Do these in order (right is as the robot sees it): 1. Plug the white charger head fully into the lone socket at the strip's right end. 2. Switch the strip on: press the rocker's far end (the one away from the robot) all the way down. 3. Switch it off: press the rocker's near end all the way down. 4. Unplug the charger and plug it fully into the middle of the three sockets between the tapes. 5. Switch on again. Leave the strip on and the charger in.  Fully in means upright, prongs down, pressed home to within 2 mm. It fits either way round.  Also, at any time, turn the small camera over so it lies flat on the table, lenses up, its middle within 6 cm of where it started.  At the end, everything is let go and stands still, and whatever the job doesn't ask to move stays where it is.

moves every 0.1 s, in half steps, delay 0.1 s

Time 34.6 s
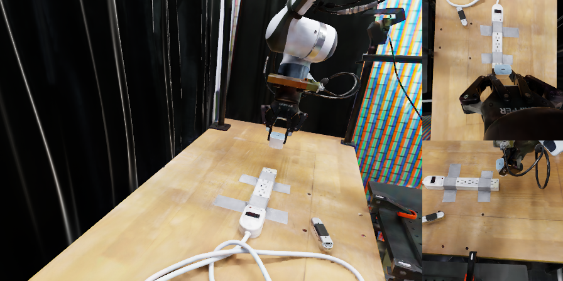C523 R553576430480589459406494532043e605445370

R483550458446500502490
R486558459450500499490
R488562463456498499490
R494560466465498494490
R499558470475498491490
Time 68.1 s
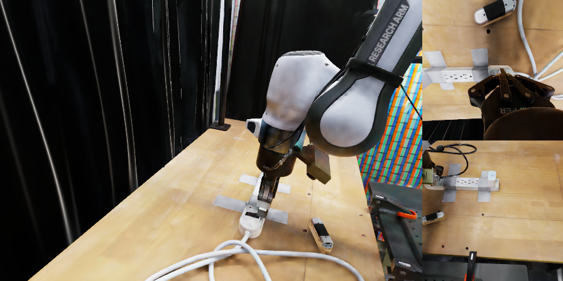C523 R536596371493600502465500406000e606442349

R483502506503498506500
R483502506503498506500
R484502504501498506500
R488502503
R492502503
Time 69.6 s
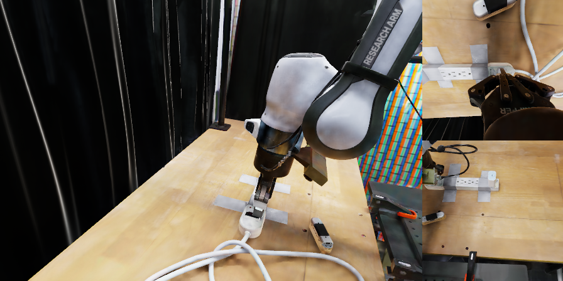C523 R533597371490599503466499406000e605442350

R518528498501500494500
R524536499501500492500
R530544499501500490500
R534552498503500490500
R540560498503500488500
R544568499502500486500
R550576499502500486500
R550576499502500486500
R550576499502500486500
R538558498503500488500
R526542499503500492500
R516524498501500494500
R506508499502500498500
R506508499
R506508499
R506508499
R506508499
R506508499
R506508499
R506508499
R506508499
R504480502
R502450502
R512432533500500496540
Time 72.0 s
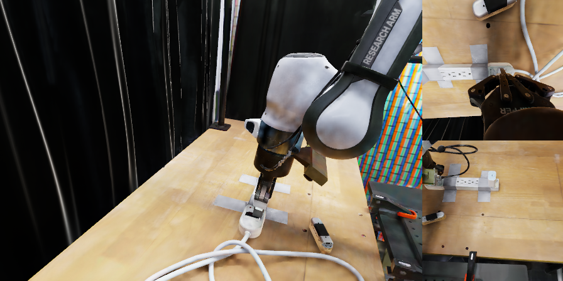C523 R533596372489599503467499406000e606441351

R525418560497500492540
R539420578495502489540
R548426587495500489540
R550436587495500487534
R543452560495498489525
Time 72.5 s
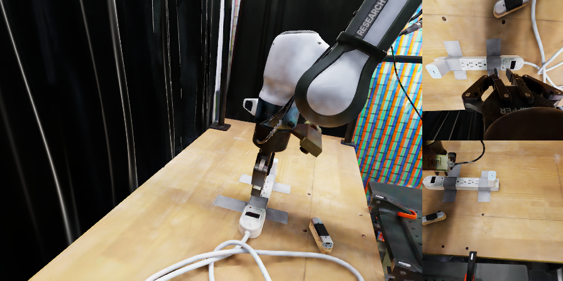C523 R535587386492600503465500406041e611438354

R541460558495498489515
R541464560495498489506
R544466574495498487500
R538470556497498488500
R539474562497498490500
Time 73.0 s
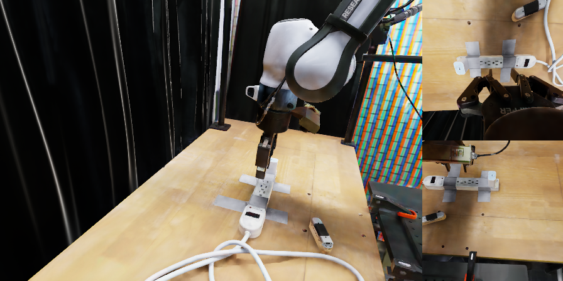C523 R540583399496600501465500406056e614437358

R541478566495496489500
R545482578495496487500
R537484562495498489500
R535492567497498488500
R536500569496498486500
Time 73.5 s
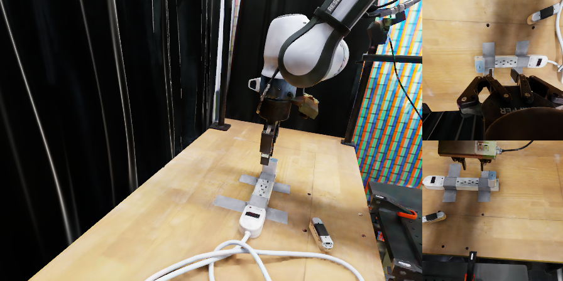C523 R544581412499600499466499406056e615437363

R538506576496498486500
R533504561496500486500
R528518549497500488500
R520530532497500490500
R517534522497500492500
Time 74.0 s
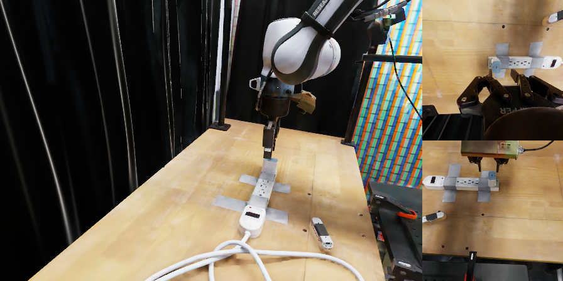C523 R548584423503600499466500406056e611440366

R511536511497500494500
R507532505
R502526502
R500520502
R500516502
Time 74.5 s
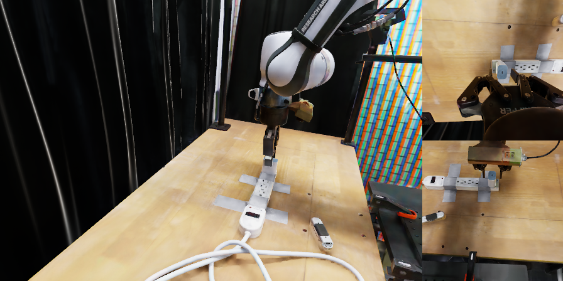C523 R550591424506600498467500406056e606443368

R500514502
R500514502
R500510502
R500504502
hold
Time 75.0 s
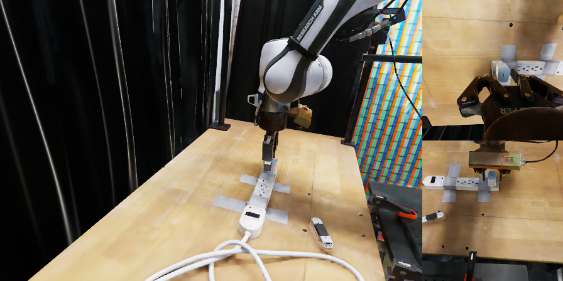C523 R550595424506600498467500406056e604445369

R500496502
R500494502
R502494500
R502494500
R502494498
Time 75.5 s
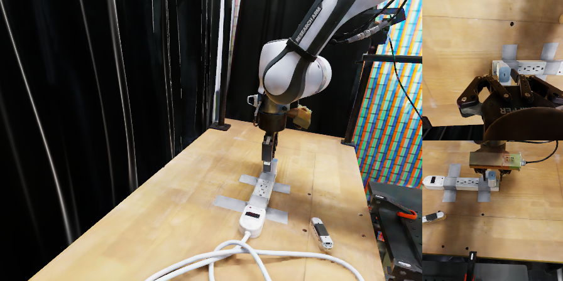C523 R549594425506600498466500406056e604446369

R502494498
R502494496
R502494496
R502494498
R502494496
R502496496
R504498496
R506500495
R506500495
R506500495
R504500498
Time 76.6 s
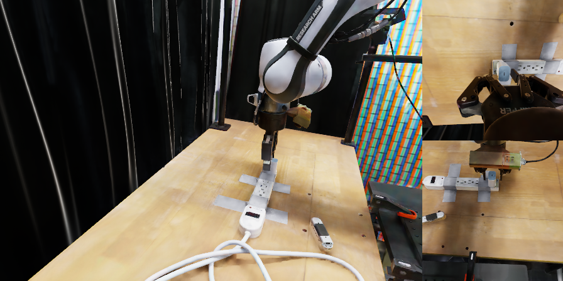C523 R549594425506600498466500406056e604445369

R504500498
hold
hold
hold
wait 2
R500500500500500498460
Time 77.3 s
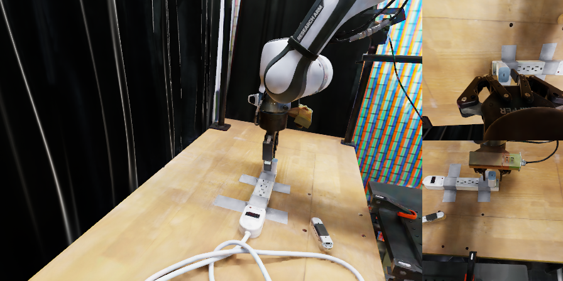C523 R550594425506600498466500406056e604445369

R500500500500500498460
R500500500500500498460
R500500500500500498460
R500500500500500498468
R500500502500500500472
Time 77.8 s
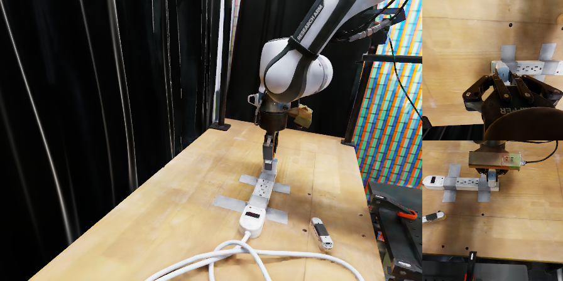C523 R550594424506600497467500406028e604445369

R500500502500500500472
R500500502500500500472
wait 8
R498496504498500496490
R496490504497500492490
R494486505497500492490
R494480505
R494476505503502506490
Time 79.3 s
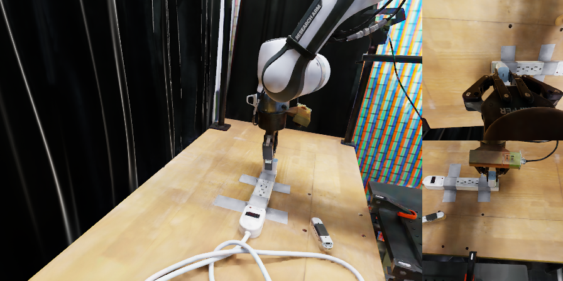C523 R550594424508600496467499406028e604445369

R494470505506502515490
R492466505506502515490
R490462505506502515490
R489456507503500506490
R485454508498500498490
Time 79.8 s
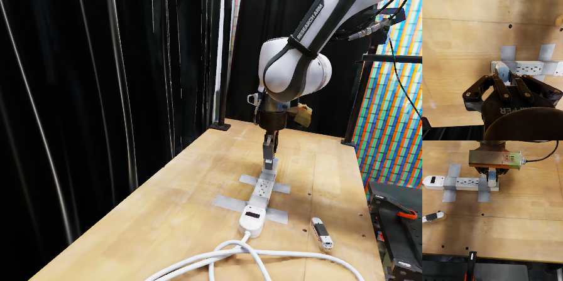C523 R550593424507600497467499406028e605445369

R485450508
R483446508
R483444508503502510490
R483440508508502517490
R481434508508502515490
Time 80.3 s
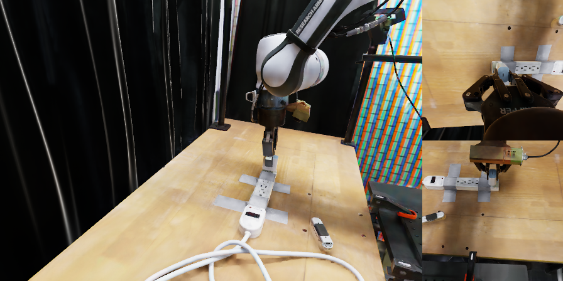C523 R550590425508600495467498406028e606444369

R481436506505502511490
R487454477505500506490
R494474444502500498490
R495488420
R492494408
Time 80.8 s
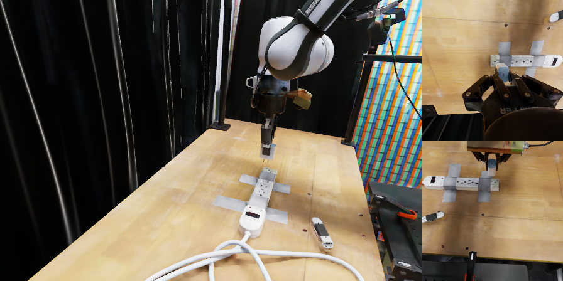C523 R546582422505600497467499406028e611440367

R488498411
R487500421
R487502437
R489506451
R488508461
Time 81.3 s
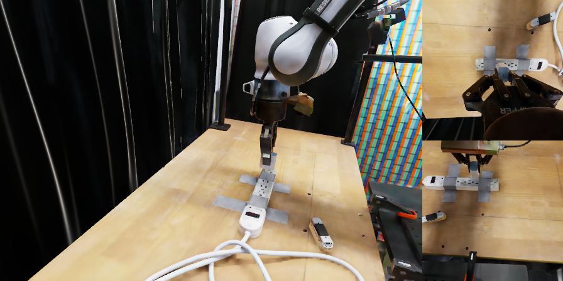C523 R544583408507600496467498405028e612438363

R489510469
R487510473
R488514481504502504490
R489518487504502504490
R489522493504502504490
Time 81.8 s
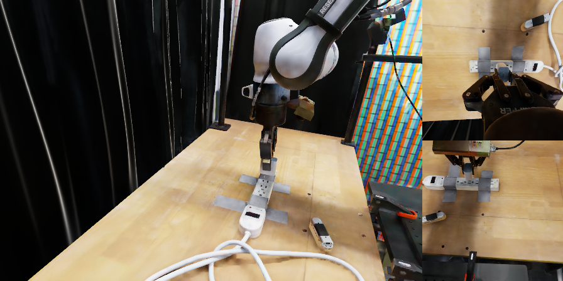C523 R544584404508600495467498405028e612439362

R489528495505502506490
R490526497505502506490
R488524497505502506490
R488518497505504506490
R486516498505504506490
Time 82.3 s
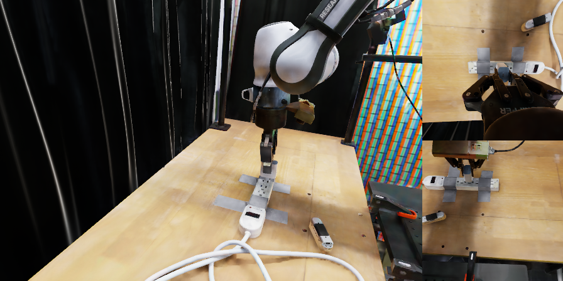C523 R544586404508600496468499405028e611439361

R486514498503504506490
R488514497503504506490
R490512497
R494510497
R496506498
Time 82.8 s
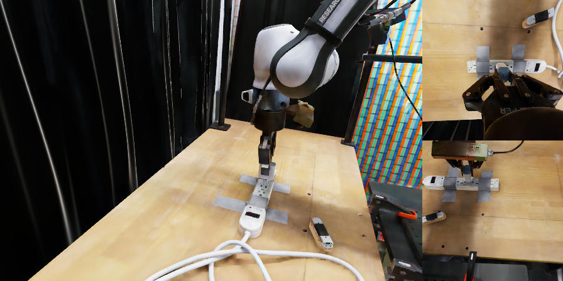C523 R543587404506600497467499406028e610440361

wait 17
R500502500
R500508500502498500490
R500508500
R500508500
R500508500
R500508500
R502508500
R502510502
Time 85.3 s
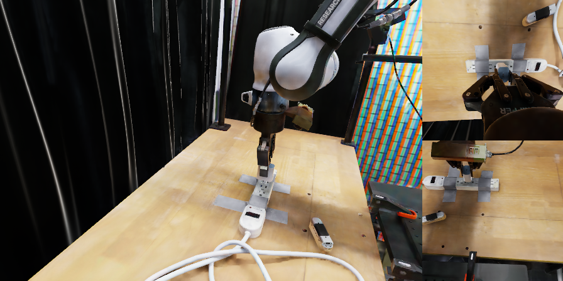C523 R542588404505600497466499406028e609440361

R504508502
R504508502
R502504500
hold
hold
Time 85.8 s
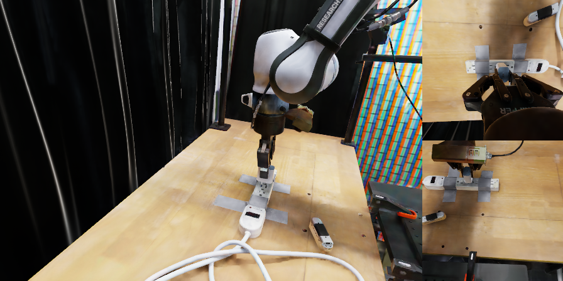C523 R543589404506600498466500406028e608441361

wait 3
R502500502
hold
R502502502
R502504502
R502504502
R502506502
R500508502
R500508502
R500510500
R500510500
R500508500
R500506500
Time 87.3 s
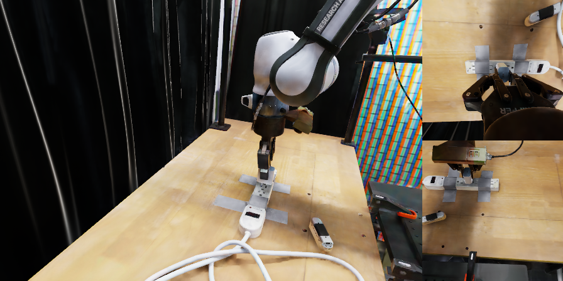C523 R543590404506600498467501406028e608441361

R498506500
R498504500
R498504500
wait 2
R502506500
R506510499500502498490
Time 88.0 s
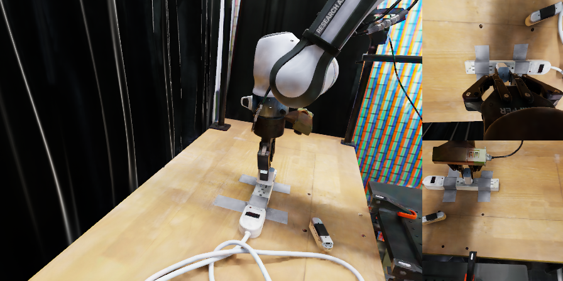C523 R543591404506600499467501406028e607441361

R508512499
R510516497
R513520495500502496490
R515524494
R515522494
R515522494
R515522494
R515522494
R515522494
R515522494
R515522494
R515522494
R510526497
R504530500498502498490
R508534499
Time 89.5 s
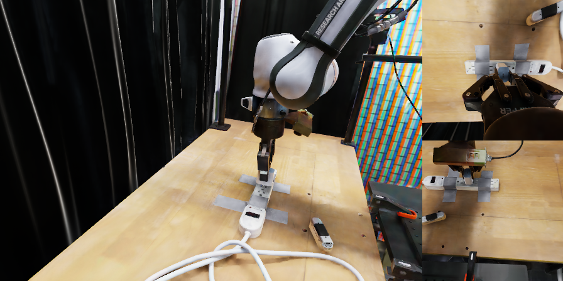C523 R543591404506600499467501406028e607442361

R510538499
R512542497500500496490
R514546496
R518550496501500494490
R520550496499500492490
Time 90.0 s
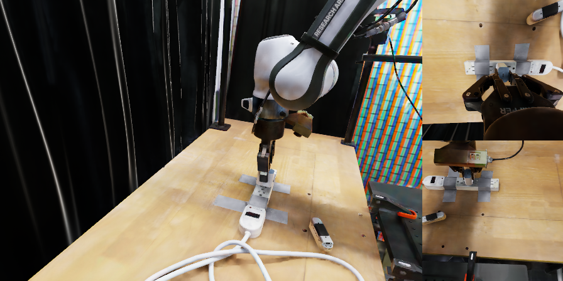C523 R543593404505600499467500406028e606442362

R522550496499500492490
R524548495499502492490
R524544495499502492490
R526542495499502492490
R526542495499502492490
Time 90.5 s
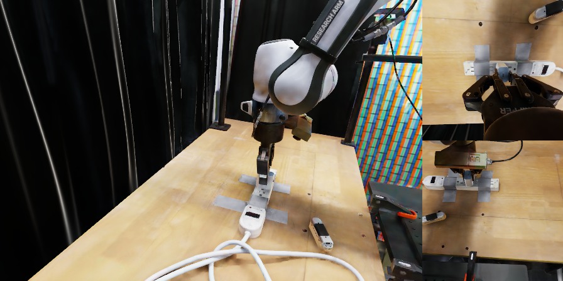C523 R543594404505600499467501406028e605443362

R526542495499502492490
R526542495499502492490
R526542495499502492490
R526542495499502492490
R526542495499502492490
R529550493499502490490
R535560492499502488490
R539568492499502488490
R543576491498502486490
R543576491498502486490
R543576491498502486490
R533556492499502490490
R522536496499502492490
R514520496497502494490
R506506499498502496490
R506506499
R506506499
R506506499
R506506499
R506506499
R506506499
R506506497
R506506497
R506506497
R502502500500500500528
R500498500500500500528
